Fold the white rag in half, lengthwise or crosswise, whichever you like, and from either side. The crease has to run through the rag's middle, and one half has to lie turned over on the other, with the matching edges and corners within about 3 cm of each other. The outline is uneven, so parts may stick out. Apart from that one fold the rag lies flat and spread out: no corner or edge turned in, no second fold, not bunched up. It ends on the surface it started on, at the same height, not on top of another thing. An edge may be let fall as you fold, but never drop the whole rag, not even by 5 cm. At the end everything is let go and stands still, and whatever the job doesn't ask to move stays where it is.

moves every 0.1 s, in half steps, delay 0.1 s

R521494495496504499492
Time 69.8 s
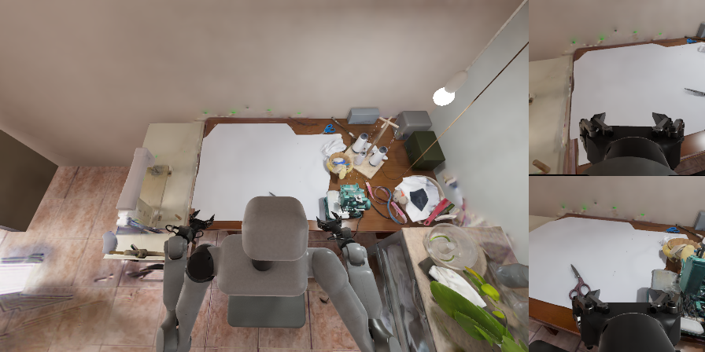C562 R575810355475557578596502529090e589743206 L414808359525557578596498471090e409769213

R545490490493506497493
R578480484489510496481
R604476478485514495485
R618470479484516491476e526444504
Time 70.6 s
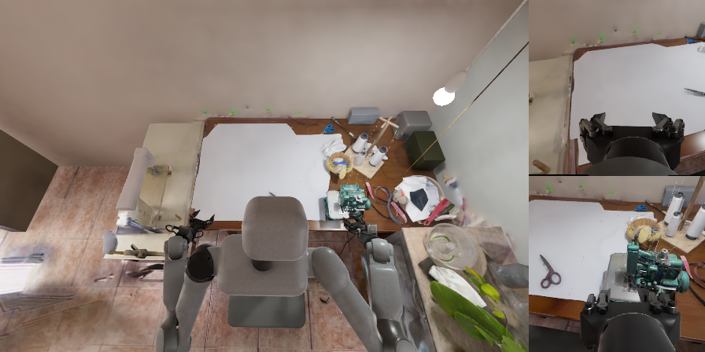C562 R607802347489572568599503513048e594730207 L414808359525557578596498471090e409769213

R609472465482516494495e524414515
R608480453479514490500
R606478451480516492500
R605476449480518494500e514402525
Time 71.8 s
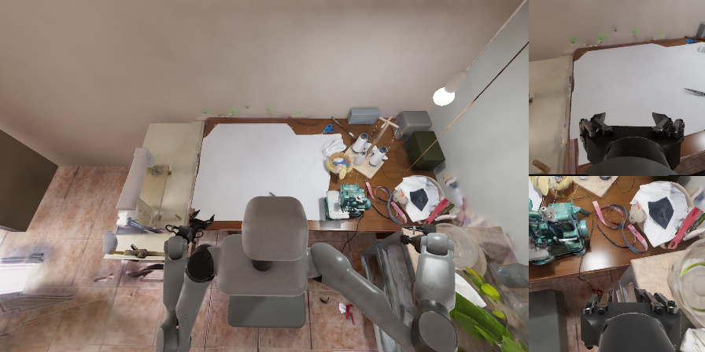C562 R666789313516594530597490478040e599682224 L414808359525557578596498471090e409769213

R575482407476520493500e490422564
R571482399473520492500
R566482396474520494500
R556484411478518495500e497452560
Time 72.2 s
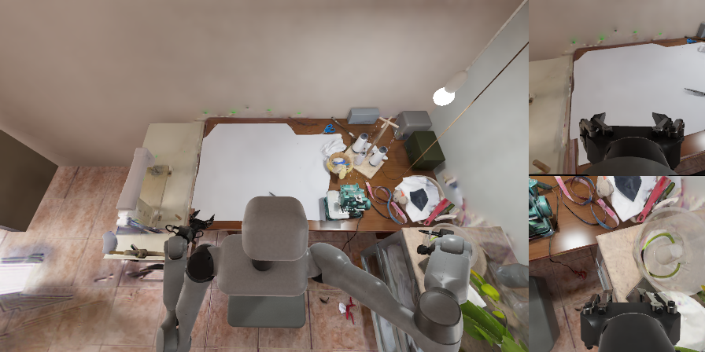C562 R680785295524596512593481467040e598669235 L414808359525557578596498471090e409769213

R549486419480516494500e498456562
R535490439483510496500
R525494455489508496500
R512498479496504499500e501484531
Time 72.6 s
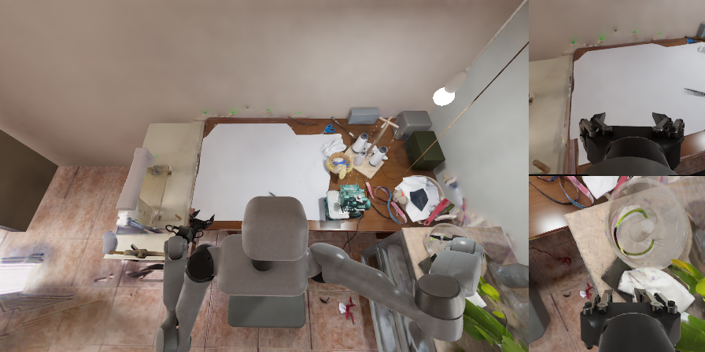C562 R688783281527596498589474461040e598662244 L414808359525557578596498471090e409769213

R505500493e498484527
R503498493
R501500496
hold
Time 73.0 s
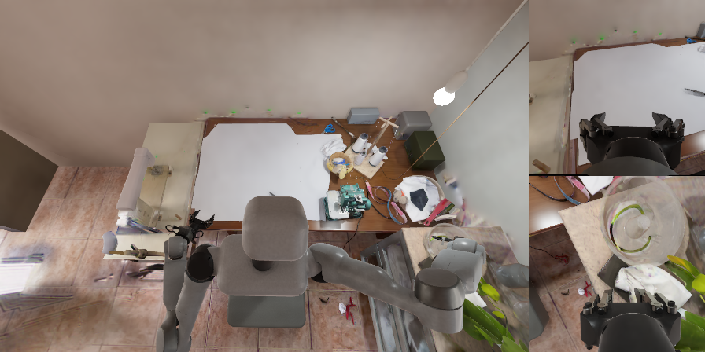C562 R689783279527596497588474461040e599661247 L414808359525557578596498471090e409769213

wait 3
R507524503500504500500
R512544506502508500500
R506554509502508502500e529508536
R502538508e518494549
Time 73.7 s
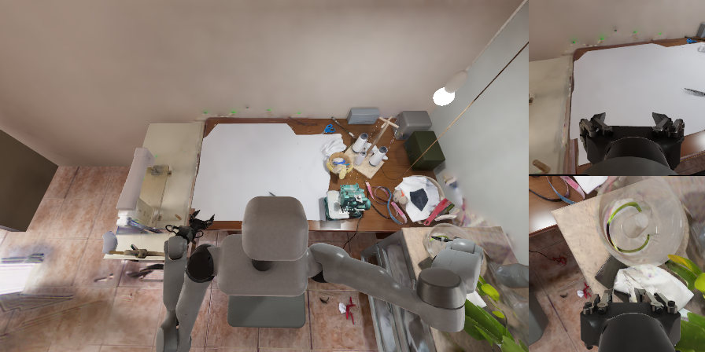C562 R691788280528596497586474457040e601663248 L414808359525557578596498471090e409769213

R503528493
R505526495498502500500
R504526501e514496542
R503522503e510490553
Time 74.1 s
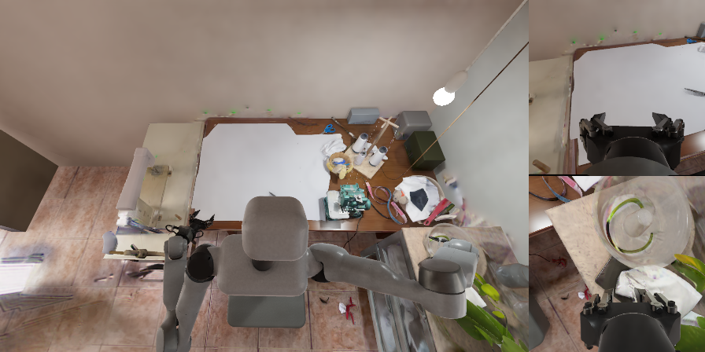C562 R692793281528596497585474455040e604663255 L414808359525557578596498471090e409769213

R502516491496502501500
R501516494
R502516500e507496539
R502516500e507494548
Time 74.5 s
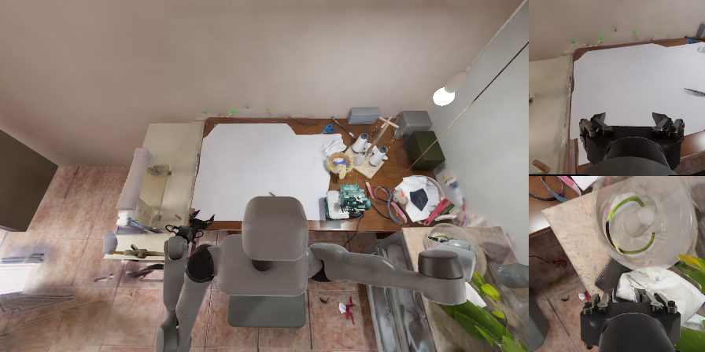C562 R693796281528596497585474454040e606662261 L414808359525557578596498471090e409769213

R502512491498502500500
R499508494
R500504498e500500510
Re500498510
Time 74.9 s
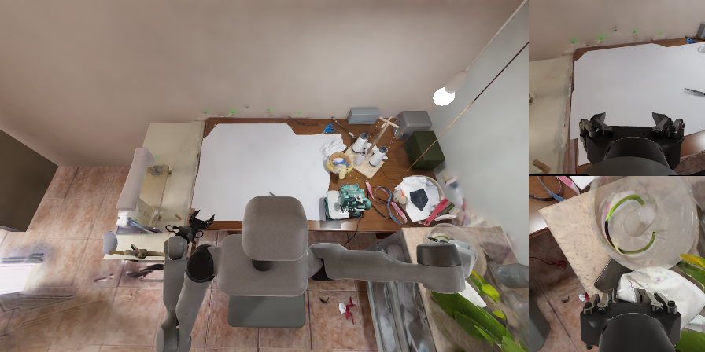C562 R693798280528596497585474453040e607661266 L414808359525557578596498471090e409769213

hold
hold
hold
R504522499
R510542498500498500500
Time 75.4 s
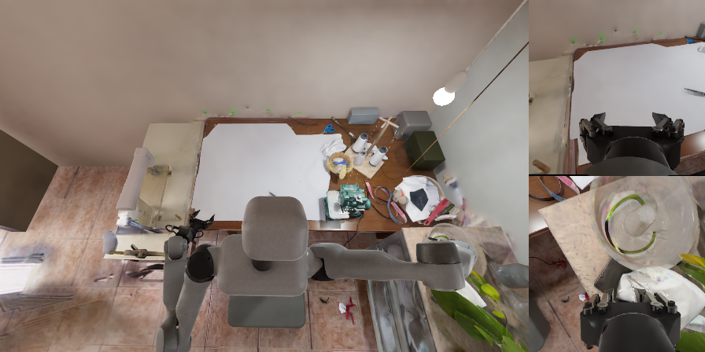C562 R694799280528596497585474453040e607662268 L414808359525557578596498471090e409769213

R508544498
R505534497e519518520
R504520499e511508522
R501512494
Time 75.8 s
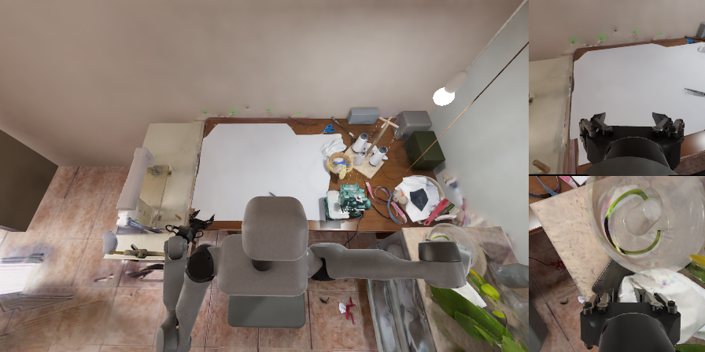C562 R696805280528596498585474454040e611665269 L414808359525557578596498471090e409769213

R499508496498500500460
R498504498498500500460
R494506499498500502472
R494506501500500502489
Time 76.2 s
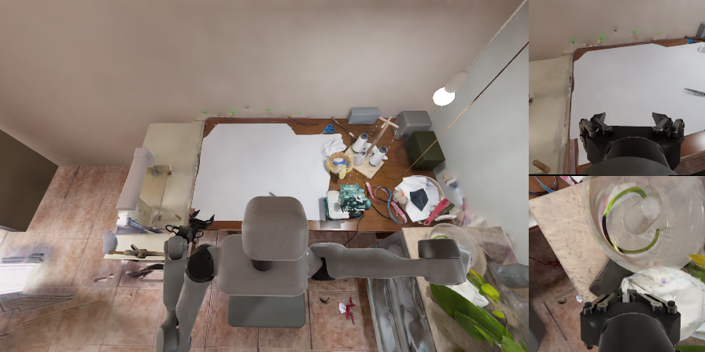C562 R696806279528596497585473454011e612666271 L414808359525557578596498471090e409769213

R496504501500500502490
R498502500500500502490
R498502500500500500490
R507472496
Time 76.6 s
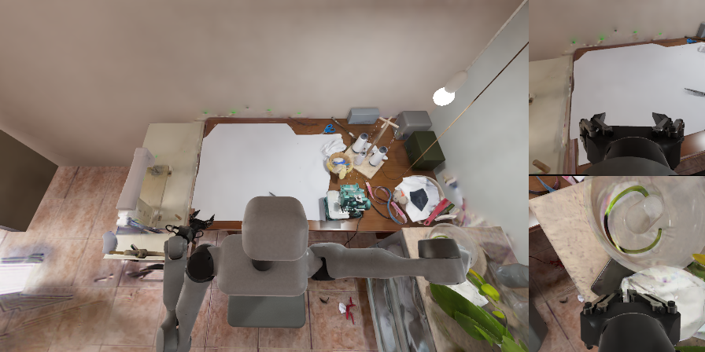C562 R696806280527596497585474454010e611666271 L414808359525557578596498471090e409769213

R517444492
R529424485
R531422483
R524430472
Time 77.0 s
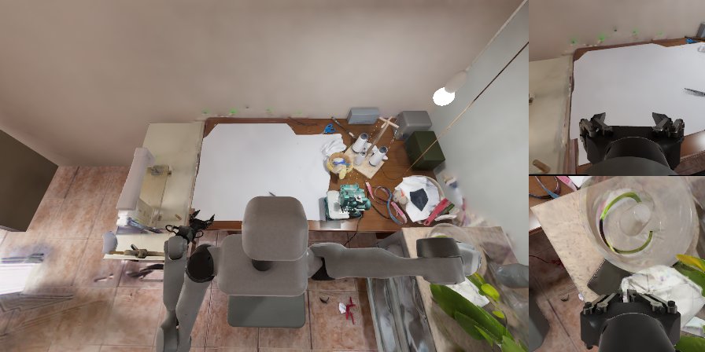C562 R697798278526596497586475454010e608663271 L414808359525557578596498471090e409769213

R521436464
R524432464e478478511
R530428469e480482513
R543424463
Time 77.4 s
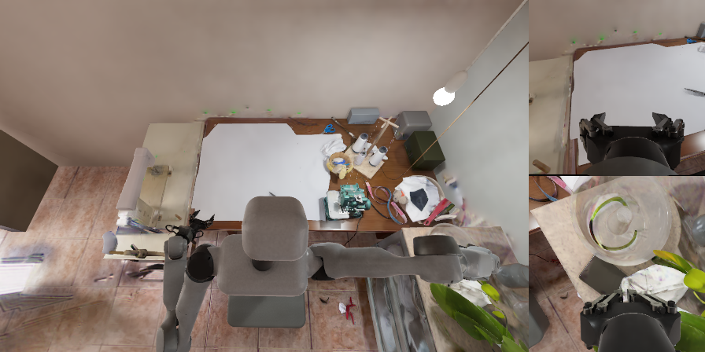C562 R700786273526597497586476454010e605659271 L414808359525557578596498471090e409769213

R547428464
R555432461
R558438460
R539462475
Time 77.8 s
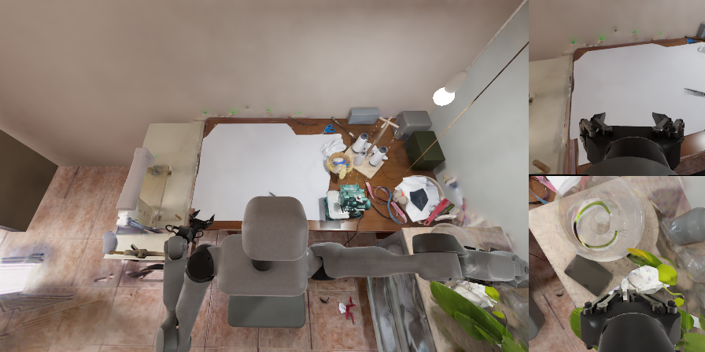C562 R708773266526596497585475454010e604658272 L414808359525557578596498471090e409769213

R518486490
hold
R504498499
R504496499
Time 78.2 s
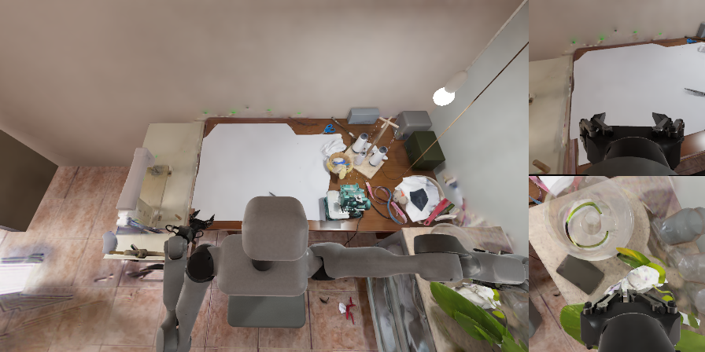C562 R712770263527596497585474454010e605659271 L414808359525557578596498471090e409769213

R502496500
R502496500
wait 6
R498506502496486501491
R497510505492472502491
R491516506490468502491
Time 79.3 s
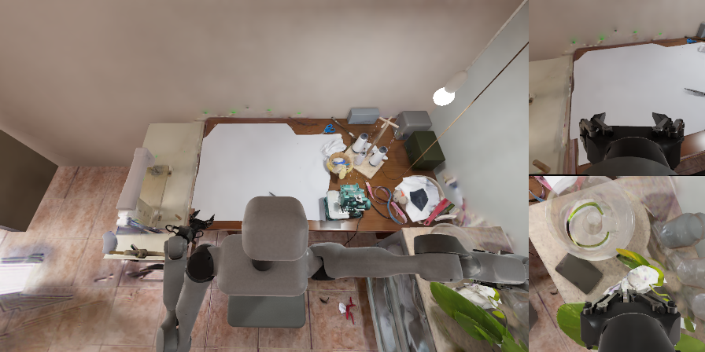C562 R712770264528596497588473461010e605659271 L414808359525557578596498471090e409769213

R491520504488468503491
R491526504490470502491
R493530506492474502491
R493530504493482504491
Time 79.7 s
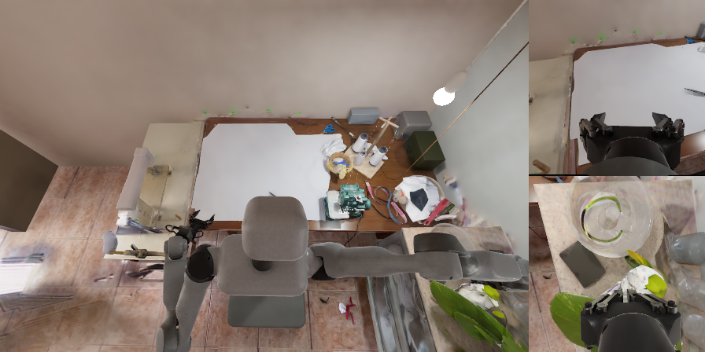C562 R711773265528596497595472484010e605659272 L414808359525557578596498471090e409769213

R495524503495486503491
R497520505496488501491
R497518503496490501491
R495518503497490503491
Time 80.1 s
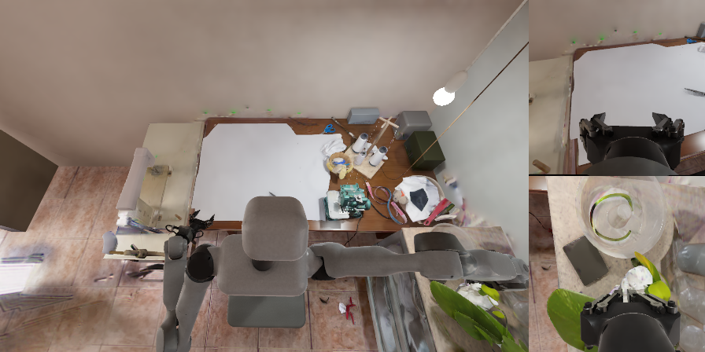C562 R711777266527596496596472495010e607660273 L414808359525557578596498471090e409769213

R495516503496490501491e505506493
R497516503496492501491
R495514507500494502491
R499508506
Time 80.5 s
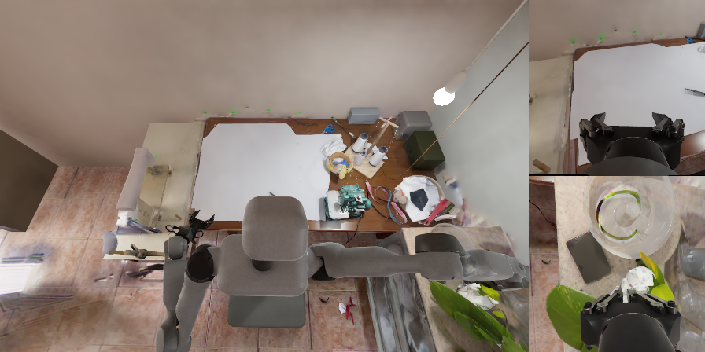C562 R710780266527596495596473502010e607661272 L414808359525557578596498471090e409769213

R500504502
hold
hold
hold
